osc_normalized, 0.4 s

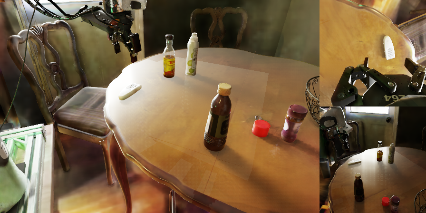R 388 334 197, 9 14 -99, -41 91 9, 88. Camera 233 -405 485, 30 78 -55, 93 -36 0

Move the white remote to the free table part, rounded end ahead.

[0.044, 0.220, -0.214, -0.036, -0.038, 0.136, -1.00]
